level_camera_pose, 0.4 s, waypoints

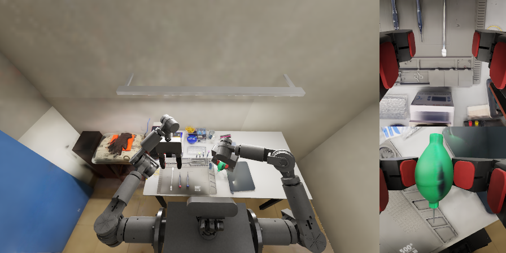R 269 1140 510, 15 98 11, 83 -7 -55, 15. L -143 1098 495, -1 98 -20, -100 1 6, 106. Camera 1219, 0 78 63, 100 0 0
R567785378515598511583493445015 L464775374499598480400501506106

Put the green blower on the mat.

R564788376515598511587492452006 L464775374500598479400501506106
